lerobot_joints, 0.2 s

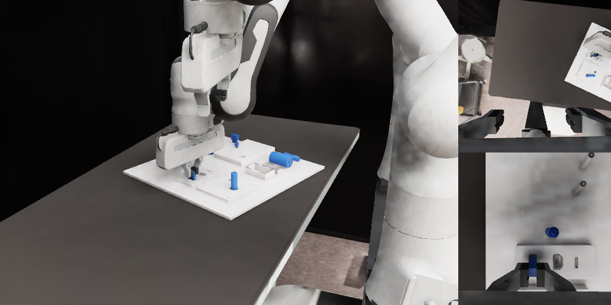R joints 15 31 5 -127 -7 158 95, 509 -61 36, 0 0 -100, -41 -91 0, 9. L joints 1 -38 0 -157 1 120 44, 335 261 316, 1 1 -100, 4 -100 -1, 78. Camera 75 988 530, 29 -89 -37, -95 -31 0
{"right_j1.pos": 15.0, "right_j2.pos": 31.3, "right_j3.pos": 4.6, "right_j4.pos": -126.6, "right_j5.pos": -6.7, "right_j6.pos": 157.7, "right_j7.pos": 94.7, "right_grip.pos": 11, "left_j1.pos": 1.1, "left_j2.pos": -38.0, "left_j3.pos": 0.4, "left_j4.pos": -157.4, "left_j5.pos": 0.8, "left_j6.pos": 119.9, "left_j7.pos": 44.0, "left_grip.pos": 100}

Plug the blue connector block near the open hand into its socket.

{"right_j1.pos": 15.1, "right_j2.pos": 31.7, "right_j3.pos": 4.5, "right_j4.pos": -126.3, "right_j5.pos": -6.7, "right_j6.pos": 157.8, "right_j7.pos": 94.8, "right_grip.pos": 0, "left_j1.pos": 1.1, "left_j2.pos": -38.0, "left_j3.pos": 0.4, "left_j4.pos": -157.4, "left_j5.pos": 0.8, "left_j6.pos": 119.9, "left_j7.pos": 44.0, "left_grip.pos": 100}
